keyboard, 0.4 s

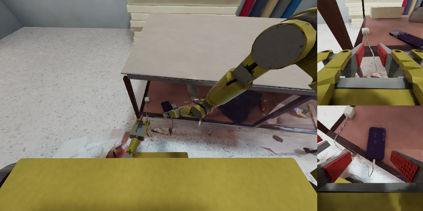R 87 680 409, -23 83 50, 91 0 42, 83. L -104 729 391, 15 38 91, 99 1 -16, 32. Base. Camera 770, 0 83 56, 100 0 0

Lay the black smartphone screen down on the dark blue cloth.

R> d7 f15 w12 i1 e7 j1 L> d28 r19 i4 l1 z2
